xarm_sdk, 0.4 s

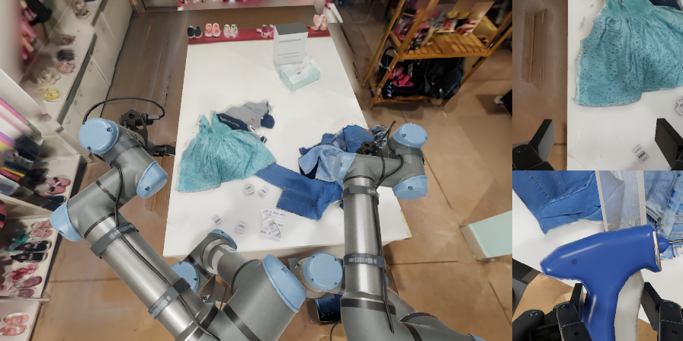R 269 -439 264, 0 0 -100, 49 -87 0, 53. L 375 293 400, 45 -3 -89, -2 -100 2, 87. Camera -100 -7 1069, 50 -3 -86, -7 -100 0
right.set_servo_cartesian([268.5, -439.0, 264.3, -179.9, -0.3, 29.2])
right.set_gripper_position(511)
left.set_servo_cartesian([375.5, 293.2, 399.7, 178.6, -26.8, -0.5])
left.set_gripper_position(845)

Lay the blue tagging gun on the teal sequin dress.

right.set_servo_cartesian([371.6, -401.7, 274.6, -177.0, -0.4, 35.8])
right.set_gripper_position(129)
